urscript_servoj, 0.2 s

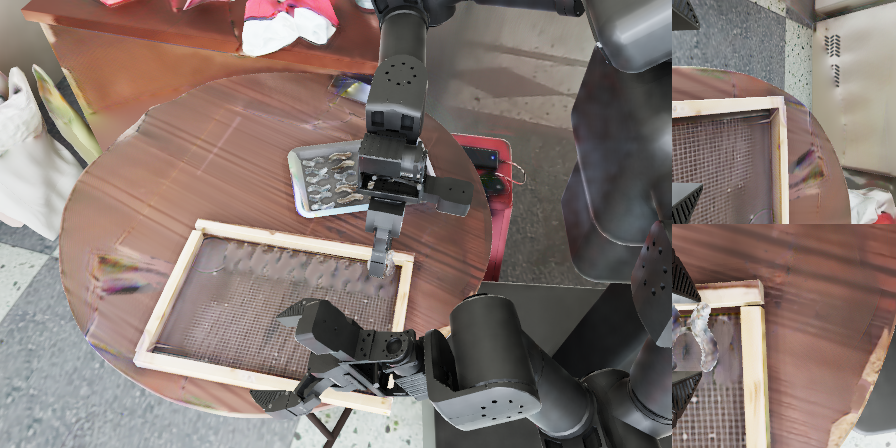R joints -76 -34 99 -118 18 8 83, 311 -15 52, 1 0 -100, 16 99 0, 55. L joints 3 8 5 -146 -1 82 -17, 480 222 133, 80 -14 -59, -17 -99 2, 108. Camera 347 520 846, 5 -61 -79, -100 -8 0
servoj([-1.3264, -0.5940, 1.7306, -2.0606, 0.3139, 0.1382, 1.4407]) # right
rq_move(125) # right
servoj([0.0526, 0.1374, 0.0896, -2.5396, -0.0101, 1.4314, -0.2906]) # left
rq_move(0) # left

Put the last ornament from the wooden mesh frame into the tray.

servoj([-1.3184, -0.7164, 1.7184, -2.1844, 0.3142, 0.2562, 1.4515]) # right
rq_move(152) # right
